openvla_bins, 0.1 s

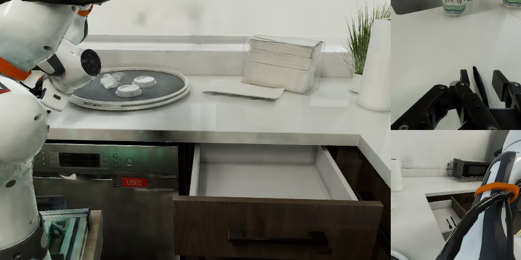R -521 -99 1166, -75 21 62, 54 -35 77, 33. Camera 667, 0 -91 -40

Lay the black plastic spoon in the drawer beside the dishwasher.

126 130 131 127 128 128 101
